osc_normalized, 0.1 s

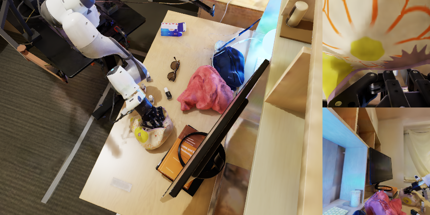R 779 -216 73, 82 -1 -57, -6 99 -10, 20. Camera 1074 -530 1138, -31 33 -89, 74 67 -1

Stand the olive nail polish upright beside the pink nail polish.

[0.014, 0.001, 0.000, 0.000, 0.000, 0.000, 0.53]
